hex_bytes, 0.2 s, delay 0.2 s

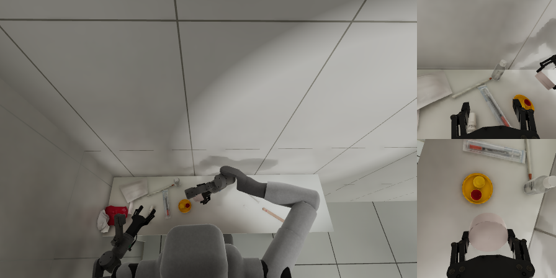R -23 1105 272, -44 90 -3, -35 -14 93, 64. L -279 1082 195, 39 29 87, 88 -38 -27, 72. Camera 1192, 2 88 48, 100 -2 0

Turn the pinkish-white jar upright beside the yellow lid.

85D7F87F176798A8A64407C88EC8897437D5659000
